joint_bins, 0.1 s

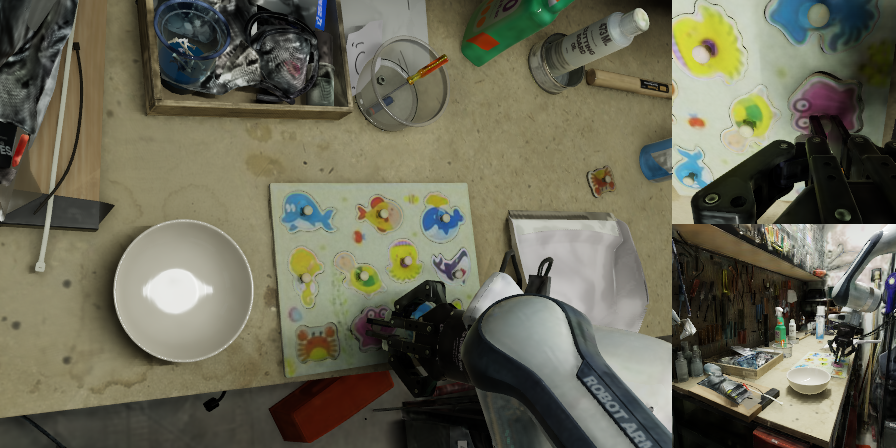R joints -53 7 19 -141 30 145 -144, 422 -229 28, 18 25 -95, -98 12 -16, 11. Camera 444 203 715, 13 -48 -87, -6 -88 48

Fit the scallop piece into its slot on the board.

128 128 128 127 129 128 128 9
